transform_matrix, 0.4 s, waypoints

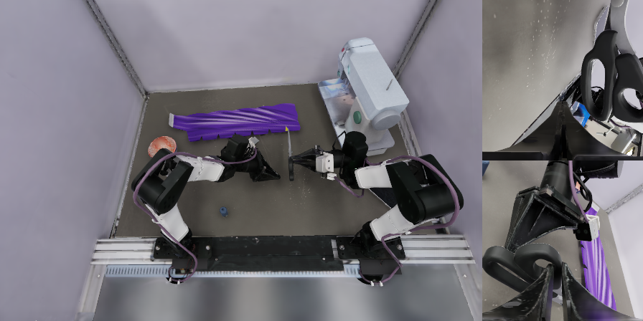R 255 -78 153, -3 100 -3, 75 5 66, 10. L 237 -19 84, 16 -83 -53, 19 -50 85, 0. Camera -179 17 932, 49 9 -87, 2 -100 -10
right matrix: -0.658 0.752 -0.033 0.255 0.003 0.047 0.999 -0.078 0.753 0.658 -0.033 0.153; gripper: 0.010
left matrix: 0.969 0.186 0.159 0.237 0.233 -0.500 -0.834 -0.019 -0.076 0.846 -0.528 0.084; gripper: 0.000

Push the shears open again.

right matrix: -0.660 0.751 -0.033 0.256 0.002 0.046 0.999 -0.078 0.751 0.659 -0.032 0.154; gripper: 0.000
left matrix: 0.977 0.051 0.205 0.251 0.206 -0.443 -0.873 -0.032 0.046 0.895 -0.443 0.113
